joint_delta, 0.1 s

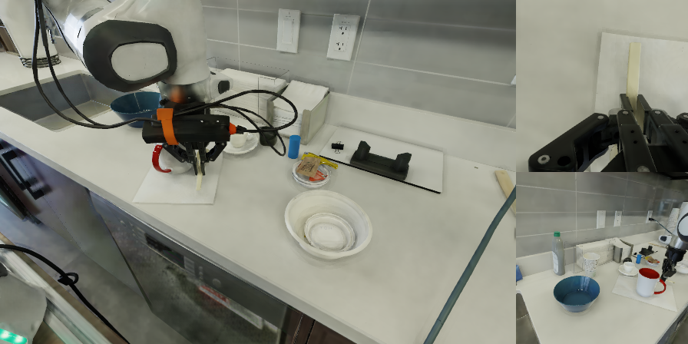R joints 2 -5 -16 -158 7 156 -56, 394 -87 56, 7 6 -100, -59 81 1, 11. Camera 70 -431 411, 67 40 -62, 51 -86 1

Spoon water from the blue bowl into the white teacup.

R510542497509543535461489
